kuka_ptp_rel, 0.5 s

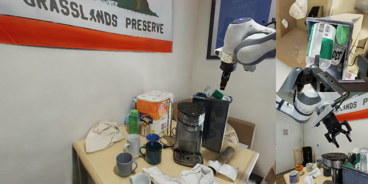R joints -16 -8 -2 -119 -30 132 -18, 555 -265 452, 25 -47 -84, -19 83 -52, 71. Camera 260 590 575, 77 -60 -21, -62 -79 0

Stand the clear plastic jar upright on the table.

PTP_REL {A1 -0.31, A2 7.49, A3 -0.25, A4 9.09, A5 1.94, A6 -0.13, A7 2.39}
GRIP(71.6)
